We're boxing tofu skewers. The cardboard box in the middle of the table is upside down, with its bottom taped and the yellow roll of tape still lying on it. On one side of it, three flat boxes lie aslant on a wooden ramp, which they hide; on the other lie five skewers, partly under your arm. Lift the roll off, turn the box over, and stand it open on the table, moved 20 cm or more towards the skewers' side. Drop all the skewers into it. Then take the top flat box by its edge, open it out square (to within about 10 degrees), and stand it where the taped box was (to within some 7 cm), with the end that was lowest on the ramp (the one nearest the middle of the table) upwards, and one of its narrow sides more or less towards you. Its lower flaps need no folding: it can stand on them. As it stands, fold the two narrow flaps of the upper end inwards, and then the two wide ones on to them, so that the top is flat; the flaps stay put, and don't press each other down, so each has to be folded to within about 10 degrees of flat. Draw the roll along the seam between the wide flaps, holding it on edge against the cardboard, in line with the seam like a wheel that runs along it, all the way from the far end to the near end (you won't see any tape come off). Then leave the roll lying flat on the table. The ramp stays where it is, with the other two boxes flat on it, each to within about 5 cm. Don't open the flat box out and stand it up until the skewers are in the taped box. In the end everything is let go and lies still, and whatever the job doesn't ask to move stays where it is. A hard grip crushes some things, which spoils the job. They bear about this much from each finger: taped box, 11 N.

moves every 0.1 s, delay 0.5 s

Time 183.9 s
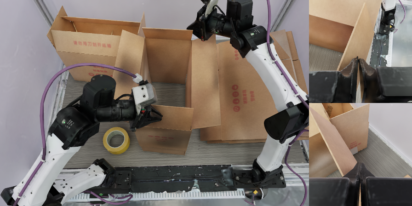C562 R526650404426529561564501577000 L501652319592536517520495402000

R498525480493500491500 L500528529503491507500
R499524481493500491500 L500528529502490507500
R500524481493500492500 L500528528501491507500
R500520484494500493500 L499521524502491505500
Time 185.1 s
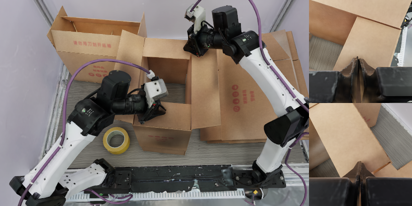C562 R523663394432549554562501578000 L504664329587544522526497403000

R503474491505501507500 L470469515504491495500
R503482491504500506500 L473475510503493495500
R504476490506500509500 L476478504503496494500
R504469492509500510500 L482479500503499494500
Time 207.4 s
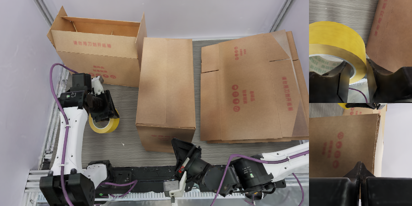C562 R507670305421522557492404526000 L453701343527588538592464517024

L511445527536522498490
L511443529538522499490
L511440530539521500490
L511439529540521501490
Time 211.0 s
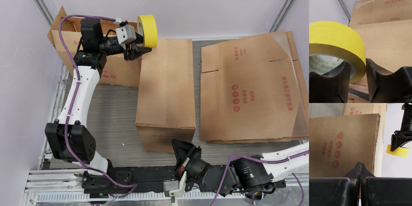C562 R507670305421522557492404526000 L492650387597508524520533408023

L510479500517511496490
L507480498518508497490
L506482499518507497490
L506485500517506497490
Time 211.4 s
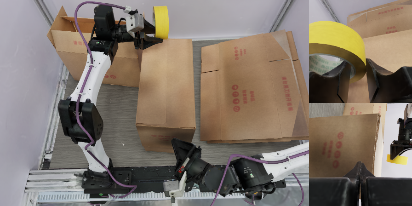C562 R507670305421522557492404526000 L503649396600501506505534406023

L506488502517505497490
L505487502516505497490
L505489501514504498490
L505493502513504498490
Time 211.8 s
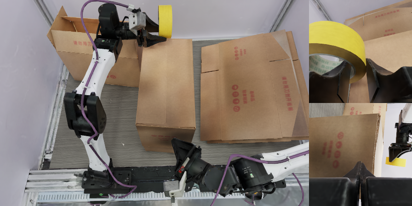C562 R507670305421522557492404526000 L506650398600499500500535406023

L505495502513504498490
L504494502513504498490
L504492501513504498490
L503491500513504498490
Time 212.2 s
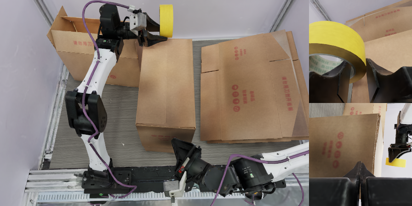C562 R507670305421522557492404526000 L507651399600498498499538407023

L503490499512504498490
L503490499512504498490
L503491500511503498490
L502490500510502498490
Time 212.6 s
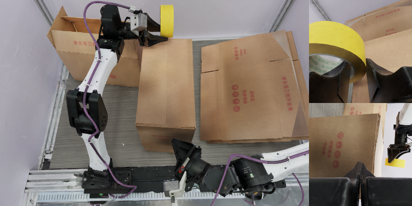C562 R507670305421522557492404526000 L507651399600498498499538408023

L501490500509501498490
L500490500507500499490
L500493501505499499490
L500495501
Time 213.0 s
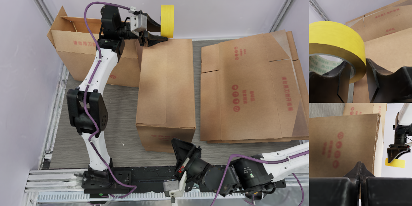C562 R507670305421522557492404526000 L508652399600498496497541409023

L500495501
L499496502
L500497501
L500497501
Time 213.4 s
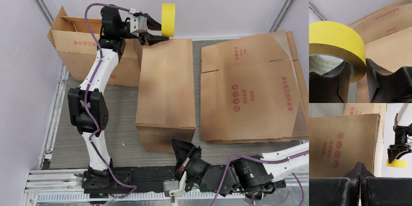C562 R507670305421522557492404526000 L508650399600497492495547412023

L500497501
L499497501
L499497500
L500497499
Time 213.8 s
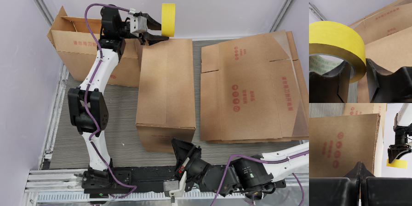C562 R507670305421522557492404526000 L508650399600497492495547412023

L500497499
L500498499
L500498499
hold
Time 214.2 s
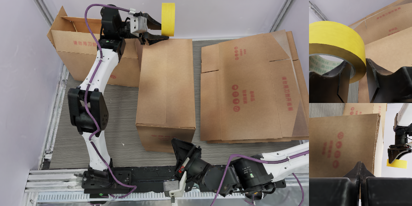C562 R507670305421522557492404526000 L508650399600497493496548412023

hold
hold
R496503502 L500503498
R493506505500499500500 L500505498
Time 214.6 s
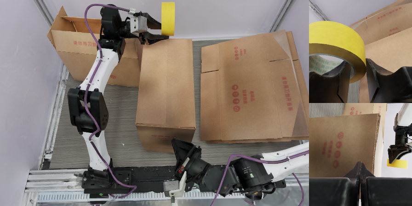C562 R507670305421522557492404526000 L508650399600497494496549413023

R488510508 L500510498
R483514509500497500500 L500515497
R483515506500495500500 L500519497500500499490
R485512503500495500500 L500520496
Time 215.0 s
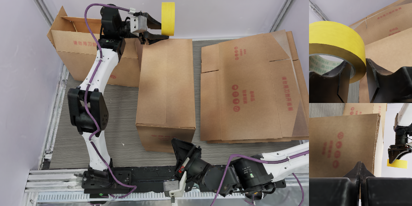C562 R507670305421522557492404526000 L508650399600497494496548412023

R489505501500495501500 L499516496
R490502501500495502500 L499512495
R492502501500495501500 L499510495
R493503500500496501500 L499512495
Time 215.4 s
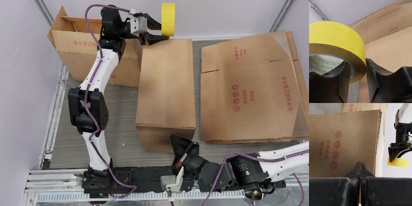C562 R506672309422523559492404526000 L508652399600497494496548412023

R494503498500496501500 L499509492
R494503497500496501500 L499508489
R494503497500496501500 L499508485
R495502497500497501500 L499508482496501500490
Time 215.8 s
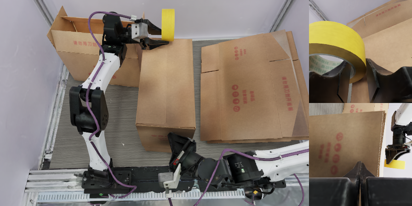C562 R505673311422523558492404526000 L508657399600497494496548412023

R495502497500497501500 L499507477496502500490
R496502497 L499507474496502501490
R496501498 L499507471497502501490
R498501499 L499507469497502501490
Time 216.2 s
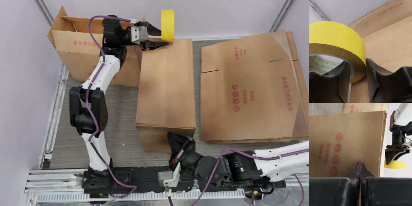C562 R504674311421522558492404526000 L508657399600496495498551414023

L499507468
L498507469
L498507471
L498507472
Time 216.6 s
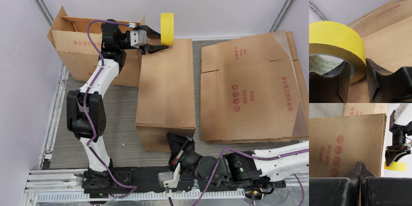C562 R504674311420522556492404526000 L508657395600495495498551414023

L498508472
L498510473
L498510474
L498511475
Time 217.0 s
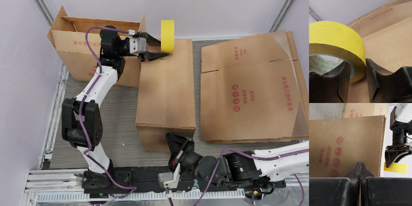C562 R503674311419521555492404526000 L508657385600496494497549413023

L498512475
L499512475497499500490
L499513476497499500490
L499513476497499501490
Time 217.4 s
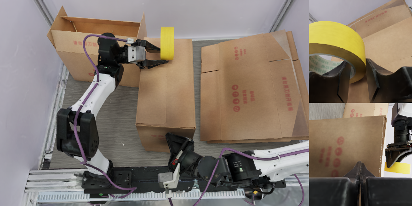C562 R503674311419522555492404526000 L507657377600496493496550414023

L498513477497499501490
L498513477497499501490
L498515477496499501490
L499517477496499501490
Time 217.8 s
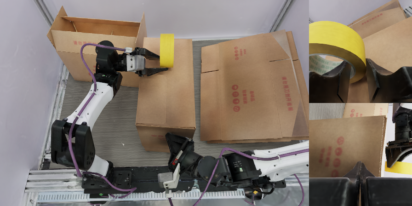C562 R503674311419522555492404526000 L507657368600496492496551414023

L499518478495499501490
L499517478495499501490
L499517479495499501490
L499517479496499501490
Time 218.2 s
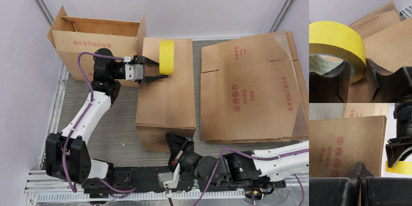C562 R503674311419522555492404526000 L506656361600496493496552415023

L499517479496499501490
L499518479495499501490
L499518480495499501490
L499519480495499502490
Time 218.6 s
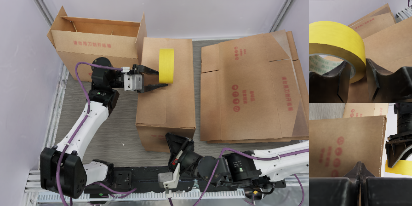C562 R503674311419522555492404526000 L506656352600495493496552415023

L500519481495499502490
L500520481494499502490
L500521482494499502490
L500522482494499502490
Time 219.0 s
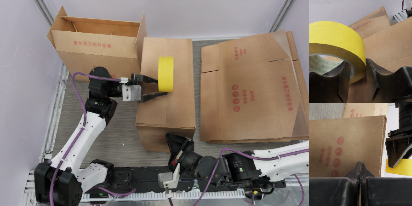C562 R503674311419522555492404526000 L505656343600495493497553415023

L500521483494499502490
L500520483494499502490
L501520483494499502490
L501520484494499503490
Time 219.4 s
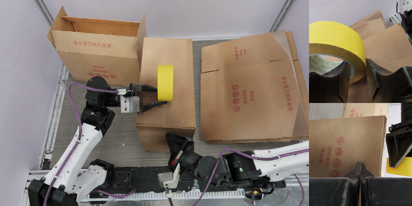C562 R503674311419522555492404526000 L505656336600495493497553416023

L501521484494499503490
L501522485494499503490
L502523486494499503490
L503523486494499503490
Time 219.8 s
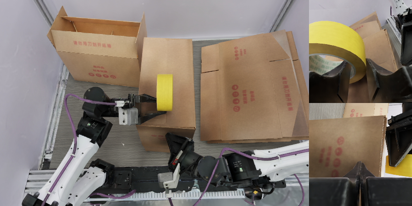C562 R503674311419522555492404526000 L504656327600494493497553415023

L503521487494498503490
L503521487494498503490
L503520488495498503490
L503520488495498504490
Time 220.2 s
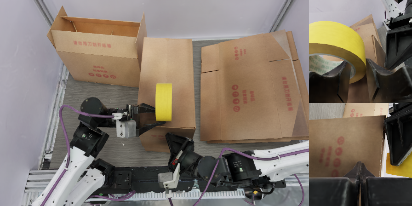C562 R503674311419522555492404526000 L503656318599494492497553416023

L504520489495498504490
L505519489496497504490
L505515492496497504490
L506510494497496503490
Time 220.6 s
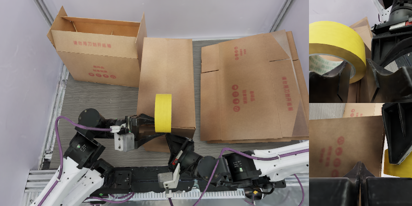C562 R503674311420522555492404526000 L502657310599493491496553415023

L506500499497496503490
L506489502499495501490
L505480505499496501490
L506474508500497499490
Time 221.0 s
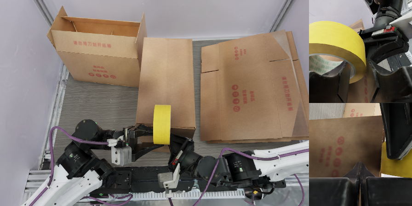C562 R503674311420522555492404526000 L501658301599494490494552415023

L508474509
L509481508
L509485508
L509486508
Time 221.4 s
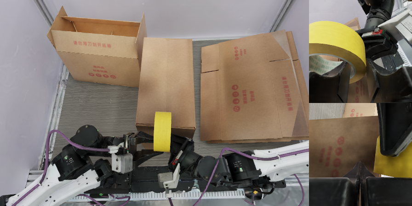C562 R503674311420522555492404526000 L501660297600497491493549413023

L508485508
L509483508
L508483506502502498490
L509483504502503498490
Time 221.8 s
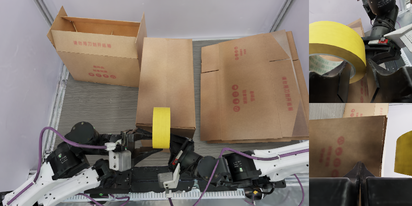C562 R503674311420522555492404526000 L501653298600497493495549413023

L509485503502503498490
L509489503502503497490
L509492502502503498490
L509493502501503498490
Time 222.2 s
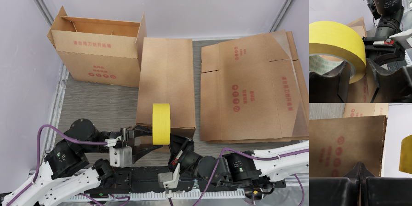C562 R503674311420522555492404526000 L501651300600498496497548412023

L509493503501503498490
L509493503502503497490
L508492503502503497490
L505490501503502496490
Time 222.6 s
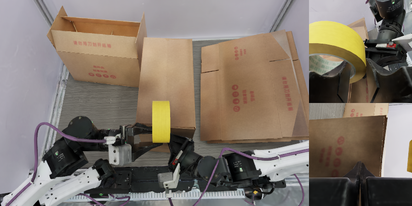C562 R503674311420522555492404526000 L501648300600498496498548413023

L503489499503502495490
L501489498503501495490
L500492499502501496490
L499497499
